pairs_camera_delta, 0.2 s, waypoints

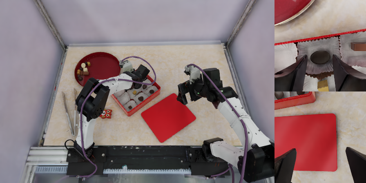R 241 13 891, -44 -12 89, 84 -41 36, 88. L -53 -50 1082, -33 -22 92, 88 -42 21, 46. Camera 959, -3 -49 -87

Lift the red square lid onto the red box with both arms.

R: position x=+0 y=+0 z=+0 rotation rx=-0.1 ry=-0.1 rz=-0.1 grip=+1 | L: position x=+1 y=-2 z=-1 rotation rx=+0.2 ry=+0.1 rz=-0.1 grip=+7
